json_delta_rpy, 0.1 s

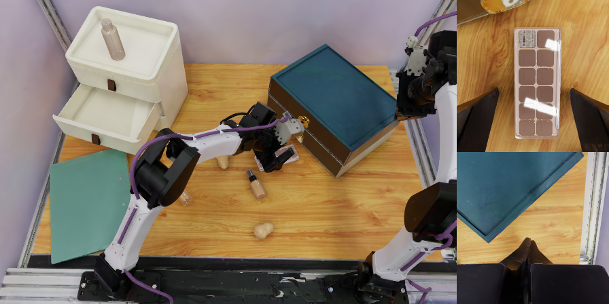R 363 -370 267, 48 -3 -88, -6 -100 0, 0. L 389 -100 22, 24 -65 -72, -94 -34 0, 82. Camera -155 30 960, 51 1 -86, 2 -100 0

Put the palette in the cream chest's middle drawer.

{}
